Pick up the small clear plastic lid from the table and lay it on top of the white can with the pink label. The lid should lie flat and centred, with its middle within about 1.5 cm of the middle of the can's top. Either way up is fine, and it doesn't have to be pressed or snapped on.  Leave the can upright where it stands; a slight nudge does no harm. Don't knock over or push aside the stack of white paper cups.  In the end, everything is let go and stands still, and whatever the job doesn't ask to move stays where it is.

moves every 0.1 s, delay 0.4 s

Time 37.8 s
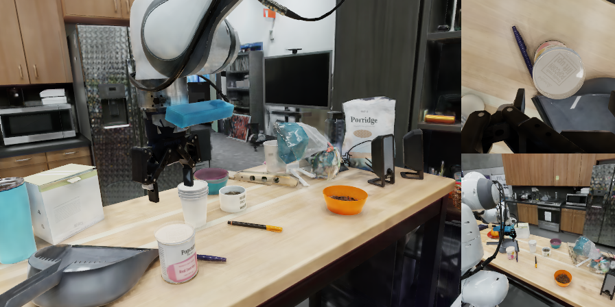C514 R469556387500600500442500418088e571441349

hold
hold
hold
hold
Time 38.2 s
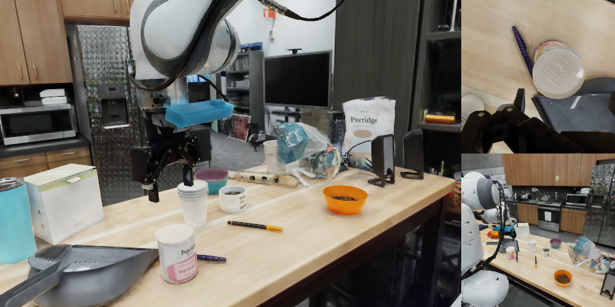C514 R469556387500600500442500418088e571441349

hold
hold
hold
hold
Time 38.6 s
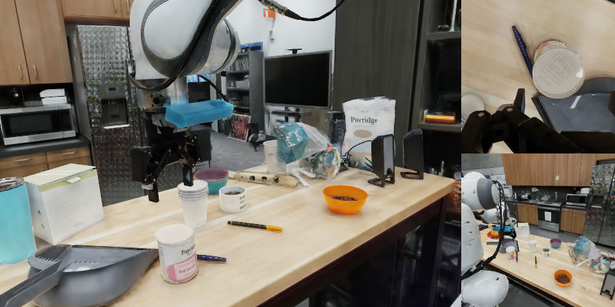C514 R469556387500600500442500418088e571441349

done
